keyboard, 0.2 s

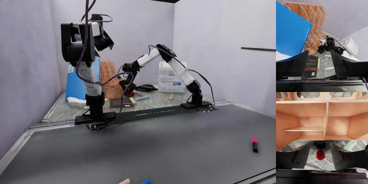R -86 285 1102, -44 87 22, 44 0 90, 75. L -221 -39 937, -14 29 95, 81 -52 28, 87. Camera 307, 0 24 97, 100 0 0

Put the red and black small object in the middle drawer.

-
